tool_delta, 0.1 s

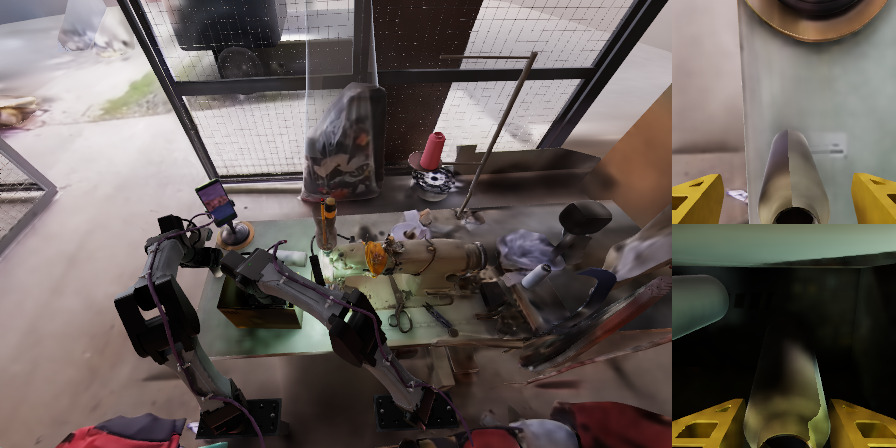R -191 726 317, -2 99 17, 100 3 -1, 36. L -446 756 475, -1 92 40, 100 0 3, 62. Camera 1196, -1 77 64, 100 2 0

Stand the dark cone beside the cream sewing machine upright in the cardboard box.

R495509508497496498464 L500500500500500500501
